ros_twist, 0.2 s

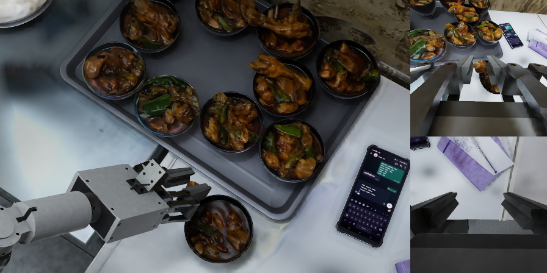R 406 -474 178, 3 1 -100, 0 -100 -1, 74. L 445 -3 123, 62 -30 -73, -25 -95 18, 24. Camera 236 -162 1043, 29 19 -94, 55 -84 0

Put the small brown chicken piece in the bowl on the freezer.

right_twist: {linear: {x: 0.000, y: 0.000, z: 0.000}, angular: {x: 0.00, y: 0.00, z: 0.00}}
right_gripper: {position: 0.074}
left_twist: {linear: {x: -0.047, y: -0.045, z: -0.007}, angular: {x: 0.00, y: 0.00, z: 0.00}}
left_gripper: {position: 0.020}
